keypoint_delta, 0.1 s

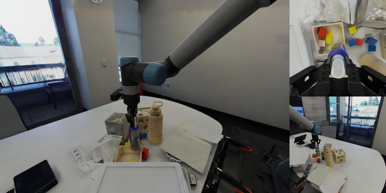R -63 321 484, 0 100 1, 16 -1 99, 26. Camera 563, -1 36 93, 100 2 0

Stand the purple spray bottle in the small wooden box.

R500518501504499524497499474
